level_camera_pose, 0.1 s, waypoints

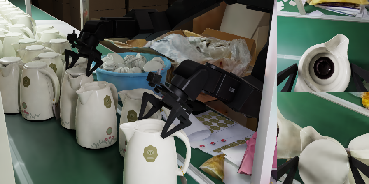R -217 445 1398, -34 80 -50, -81 2 59, 95. L 37 440 927, -61 70 -38, -54 -1 84, 99. Camera 664, 0 35 94, 100 0 0
R446611599466580450419502559095 L509610482439570462446499584099

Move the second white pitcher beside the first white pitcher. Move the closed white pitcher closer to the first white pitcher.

R450607601453577457433500574055 L510607489442567453438501578059
